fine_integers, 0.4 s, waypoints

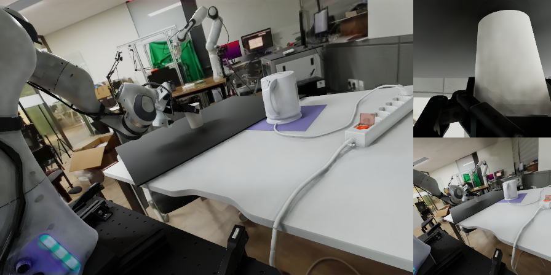R 692 244 105, 82 -16 -55, 20 98 2, 80. Camera 1 -415 307, 70 63 -34, 56 -78 -29
69193,24431,10524,2343,21477,-959,7967

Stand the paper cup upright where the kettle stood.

60550,10734,12416,5748,21429,-2931,8048
